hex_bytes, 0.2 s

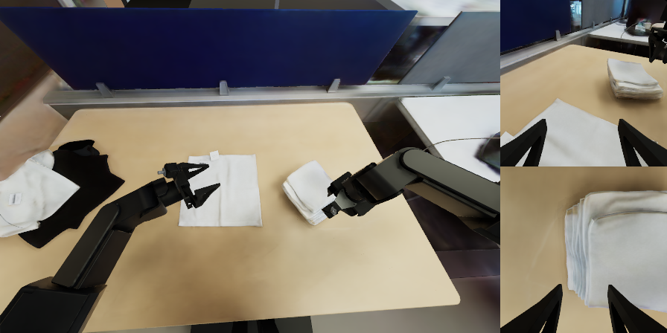R 272 469 152, -2 100 7, -53 -7 84, 45. L -108 415 206, 83 18 53, 54 0 -84, 70. Base. Camera 593, 1 87 50, 100 -2 0

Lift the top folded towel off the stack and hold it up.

8258218587FF82D7F88EC8008008008008008004E0800800800
